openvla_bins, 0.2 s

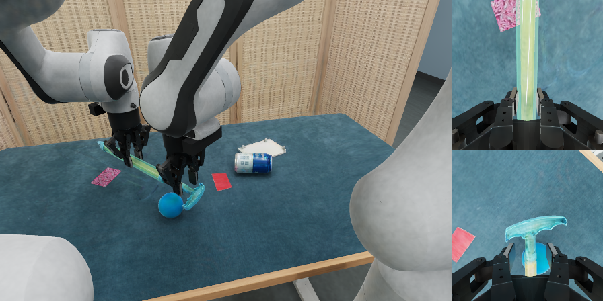R -96 78 661, 1 85 53, -60 43 -68, 42. L -256 22 768, 0 85 53, 60 -43 68, 24. Camera 543, 0 -85 -53

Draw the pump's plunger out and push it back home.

128 128 128 128 128 128 126 128 128 128 128 128 128 0
